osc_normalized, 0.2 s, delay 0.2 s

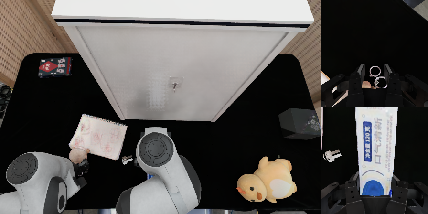R 407 7 100, -1 2 -100, 8 -100 -2, 49. L 355 303 18, 0 0 -100, -67 75 0, 36. Camera 351 -9 800, 37 2 -93, 8 -100 1

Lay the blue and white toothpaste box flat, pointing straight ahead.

[-0.001, 0.000, -0.084, 0.001, 0.005, 0.000, 0.79, 0.000, 0.000, 0.000, 0.000, 0.000, 0.000, 0.17]
